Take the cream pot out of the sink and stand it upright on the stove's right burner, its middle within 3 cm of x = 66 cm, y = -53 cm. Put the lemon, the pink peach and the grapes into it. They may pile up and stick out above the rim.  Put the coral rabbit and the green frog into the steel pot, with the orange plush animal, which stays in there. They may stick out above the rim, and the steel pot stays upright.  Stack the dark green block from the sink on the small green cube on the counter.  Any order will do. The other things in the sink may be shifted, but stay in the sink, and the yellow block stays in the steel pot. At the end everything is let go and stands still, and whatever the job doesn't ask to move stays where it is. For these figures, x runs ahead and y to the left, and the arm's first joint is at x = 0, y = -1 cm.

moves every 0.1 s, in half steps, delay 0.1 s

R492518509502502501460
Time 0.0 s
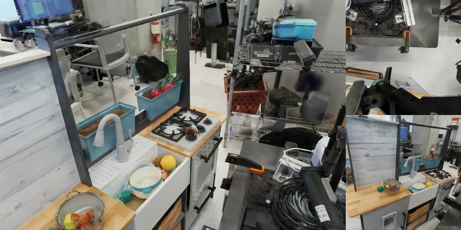C530 R518519348520595474469481407088e617445327

R485536520503504503460
R473566536507506505460
R465580546510506507460
R457598553512508507466
R454606556513508510476
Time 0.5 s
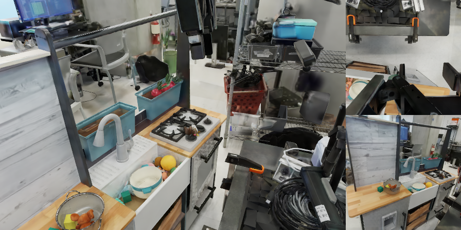C530 R512534356515597479465485408051e612445328

R454610561513510510486
R454608561513510510500
R451606562511510509500
R451608562513508510500
R452608560514508508500
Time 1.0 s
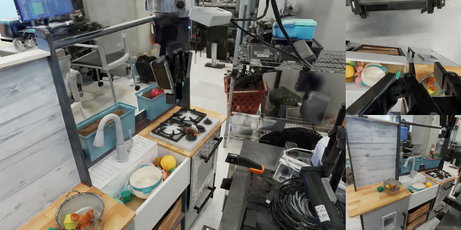C530 R500563372504599489458492410032e596447335

R453608558514510508500
R452608560511510509500
R451608562511510509500
R451608557512508507500
R450608555512508507500
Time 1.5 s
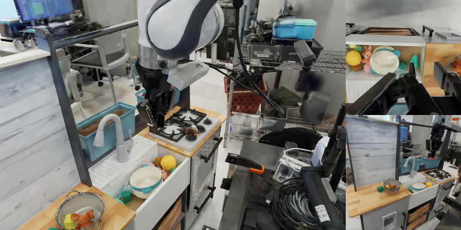C530 R488592388496600500450498413032e575457345

R451610553510508507500
R453610554510506507500
R451612548508506506500
R452612545508506506500
R459600539505504504500
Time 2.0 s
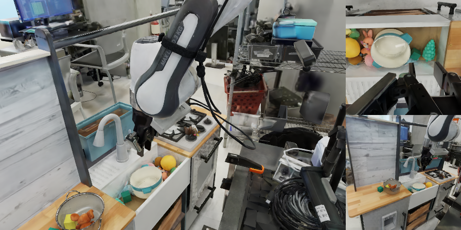C530 R476622401491599509444503417032e554476354

R464588532503502503500
R473562521
R477550514
R487524505
R493506501
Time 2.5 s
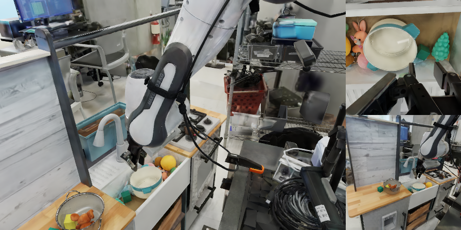C530 R470641407489599512443503418032e544494359

R498494499
R499496497
hold
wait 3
R497518501
R495538502
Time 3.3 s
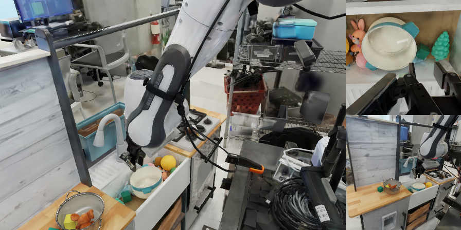C530 R469642407489599511443503418032e544496360

R491566507
R485578509
R485580509
R485576509
R487564510
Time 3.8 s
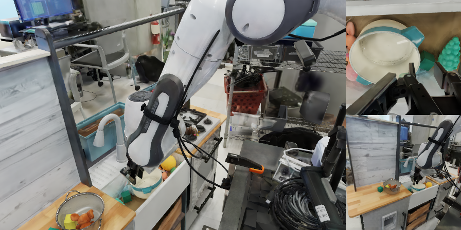C530 R468659408489599511443503418032e540510362

R488556508
R491542507
R492534503
R494524504
R495518502
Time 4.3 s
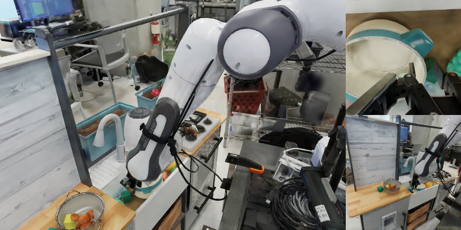C530 R466671410489599511443503418032e539523363

R497510503500500500468
R497506501500500500468
R500502500500500500471
R500502500500500500481
R500502500500500500491
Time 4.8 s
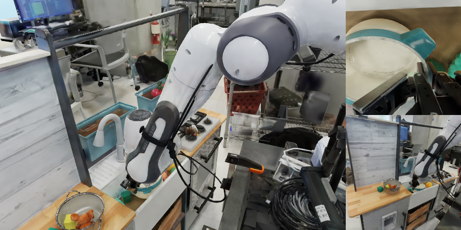C530 R465673410489599511443503418007e539525363

R500504500500500500495
R501504498500500500495
R501504498500500500495
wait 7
R501484498
R503462499
R505436498
R505424498
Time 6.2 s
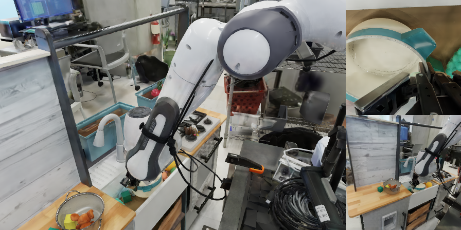C530 R465668410489599511443503418005e539521363

R510418507
R514414517502502501496
R524406545
R534404563501504503496
R538408579501504503496
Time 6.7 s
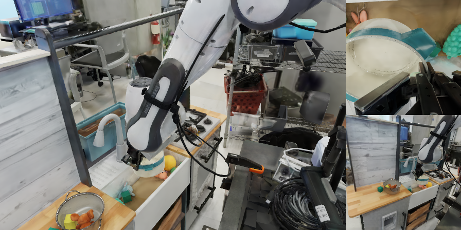C530 R468647416488598512442503419005e544502364

R539410580503504503496
R538422584502504505496
R544432591502504505496
R550452602502504505496
R545462607502506505496
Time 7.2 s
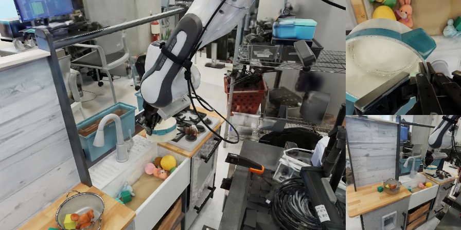C530 R480627441485598515438503422005e555490372

R543476608502506505496
R544484610502504505496
R545494613502504505496
R545498613502506505496
R541504611502506505496
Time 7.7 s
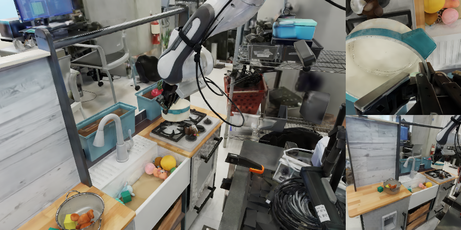C530 R493622470481596519434501425005e564494384

R539510611502504505496
R535518600502504505496
R531522590502504505496
R520528565503504503496
R516530555
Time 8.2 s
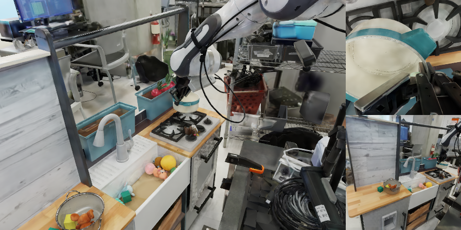C530 R504628496478595521430500429005e571509395

R509526539501502503496
R506520531
R503508514
R496498505
R496492500
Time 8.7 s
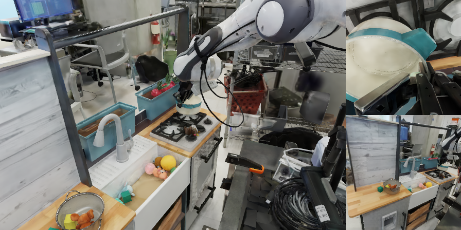C530 R507634504477595522429499429005e572520398

R499492502
R502494501
R500494500
R500496500
hold
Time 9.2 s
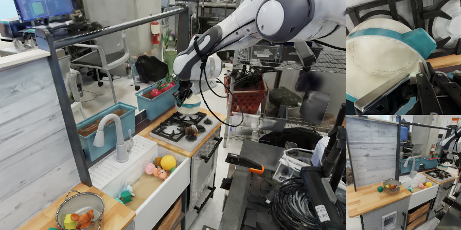C530 R506633504477595522429499429005e572520398

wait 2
R500512500503500497496
R502526501507500494496
R499530502506500496496
R499524502
R501508507500500500522
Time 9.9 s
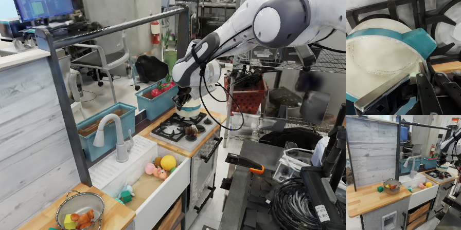C530 R507638503479595525429503429005e571522397

R502502505500500500522
R499502502500500500520
R501504498500500500510
R505484493
R509464489
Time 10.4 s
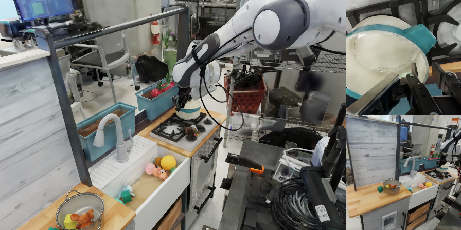C530 R507638504479595525429503429026e571522397

R513438480
R517430477
R503444449491506505500
R489460425483512510500
R461488398478514510500
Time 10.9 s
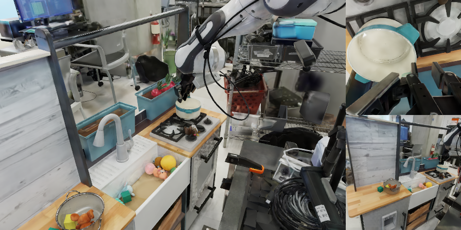C530 R508623496478595522427499432026e572505395

R447504390478514510500
R437512383478514510530
R438504386481514509530
R442496388481512509527
R441498385483512508518
